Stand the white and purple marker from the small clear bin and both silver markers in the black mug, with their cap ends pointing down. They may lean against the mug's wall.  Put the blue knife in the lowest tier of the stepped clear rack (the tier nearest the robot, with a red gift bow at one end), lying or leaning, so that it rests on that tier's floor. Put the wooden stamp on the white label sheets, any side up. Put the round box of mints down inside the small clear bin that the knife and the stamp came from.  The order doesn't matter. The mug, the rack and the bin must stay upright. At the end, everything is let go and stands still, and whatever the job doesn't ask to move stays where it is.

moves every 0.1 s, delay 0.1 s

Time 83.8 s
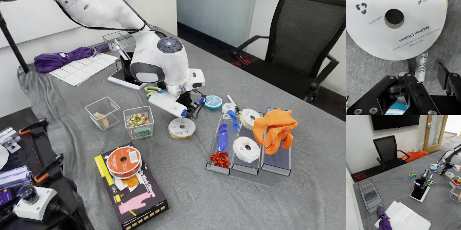C542 R502658419513596524421496561036e407522383

R505503501
R505501501
R504501501
R503501500
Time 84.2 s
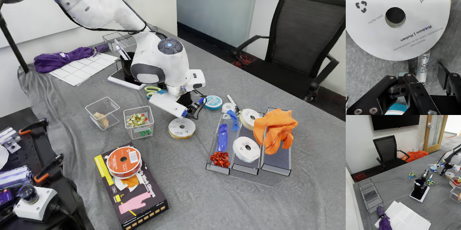C542 R503659419514596524421496561036e408523383

R502502500
hold
hold
hold
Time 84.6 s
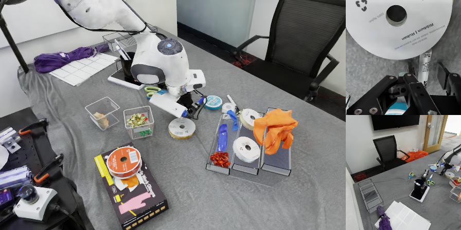C542 R504659419515596524422497562036e408523383

hold
hold
R499501499499500501464
R499501499499500501464
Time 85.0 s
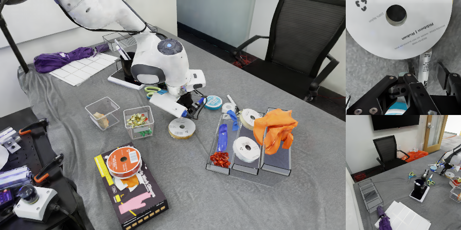C542 R504659419515596524422497563035e408524383

R499501499499500501466
R498502499499500501477
R497502499499500501486
R498502499499499501486
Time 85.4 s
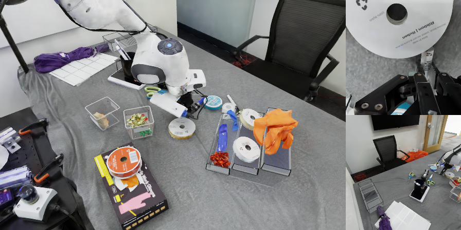C542 R504659419515596524422497563014e408524383

R498502499499499501486
R498502499
R497502499
R498502499
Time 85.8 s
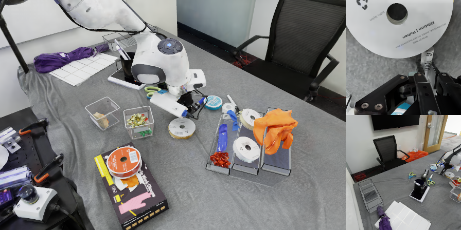C542 R504659419515596524422497563014e408524383

R498502499
R498502499
R498502499
R498501499
R498502499
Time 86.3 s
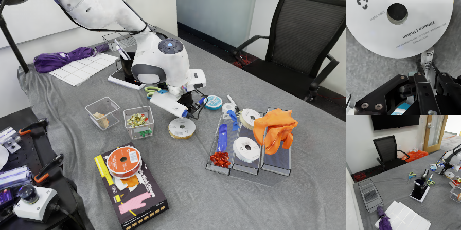C542 R504659419515596524422497563014e408524383

R498502499
R498501499
R498501499
R498501499
R498501499
R498501499
R498501499
R498501499
R498501499
R498488500
R497474500
R493462506500503503490
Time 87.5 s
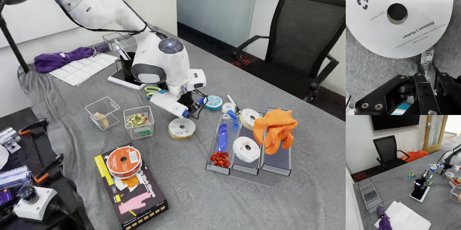C542 R504659419514596523422497562014e408523383

R489450511500505504490
R484443521500508507490
R479441528499511509490
R475444531499512510490
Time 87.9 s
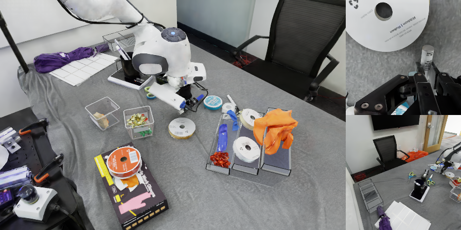C542 R500653422508598520426492566014e404520386

R474448532499513511490
R475451532499513511490
R477452532499514511490
R478453532499514511490
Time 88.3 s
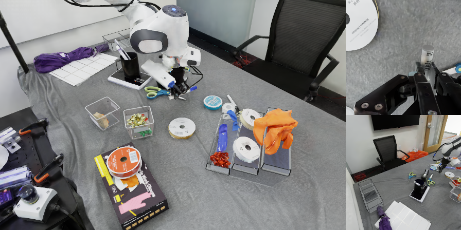C542 R491643431496599515436486576014e398515389

R478453533500514511490
R478453534500513511490
R479453534500513512490
R479454535500513512490
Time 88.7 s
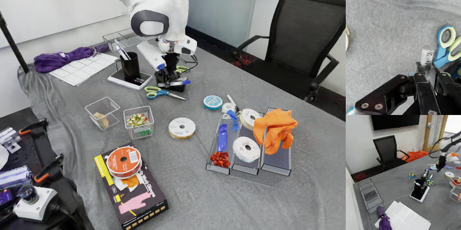C542 R482634439484598512450481584014e395513391

R479454536500513512490
R478455537500513512490
R478456538500513512490
R478457540500514512490
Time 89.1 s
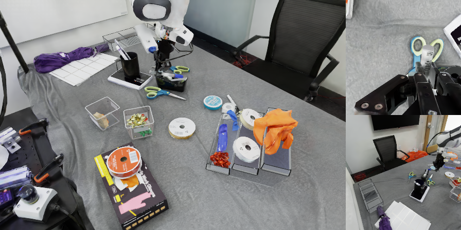C542 R474626447472595510465480591014e394513392

R478458543501514512490
R478460546502514513490
R478462548503514513490
R478463549504515514490
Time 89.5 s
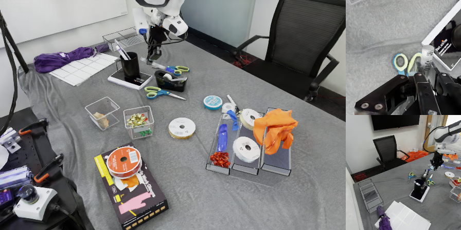C542 R465617455461592509480482596014e393513394

R479464550504515514490
R478464550504515515490
R478463551504515515490
R478463551504515515490
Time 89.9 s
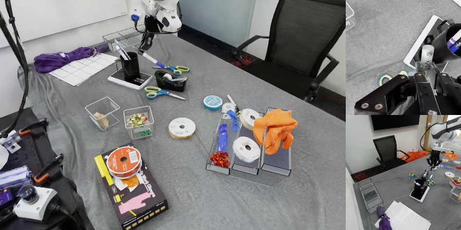C542 R456611465449585512497485599014e394516396

R478463551504516515490
R478463550504516515490
R477463550504516516490
R477464550504516516490
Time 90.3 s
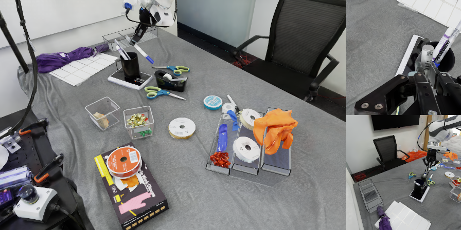C542 R447606475440578517514490598014e395518397

R477464550504516516490
R485469539505512512490
R487470536506512511490
R488470535506512511490
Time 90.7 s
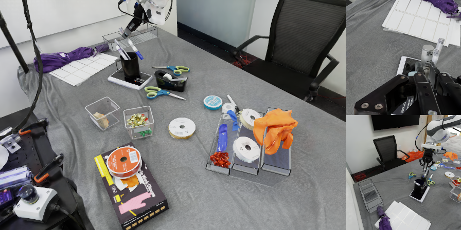C542 R438602485432570522528497596014e395520399

R488470535506511511490
R491472529506509509490
R493473526506508507490
R494474525507508507490
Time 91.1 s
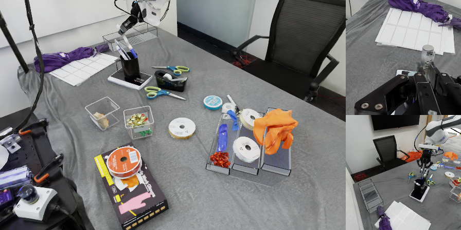C542 R434601491429565527537502593013e395521400

R495474524507507506490
R495474523507507506490
R496475522507507505490
R496475522507507505490
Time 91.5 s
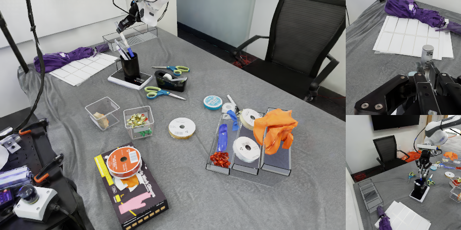C542 R431600494427562529540505591013e395522400

R496476521507507505490
R497476520507507504490
R499477518507506503490
R501477517508505502490
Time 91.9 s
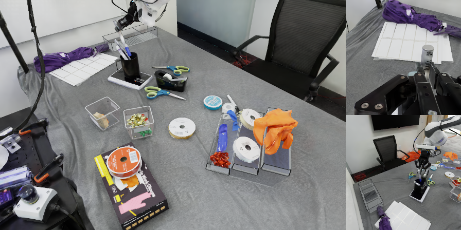C542 R429600496425559530543508590013e395522400

R502477516508505501490
R502478515508504501490
R503478515508504501490
R503478515508504501490
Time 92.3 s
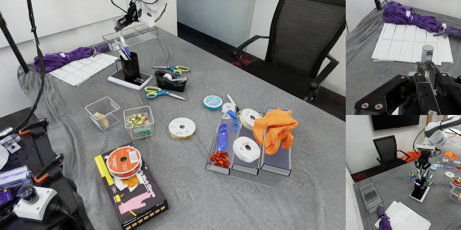C542 R429599496425558531543508590013e395522400

R504480512507504500490
R504484507505503499490
R502489502503501499490
R500494500
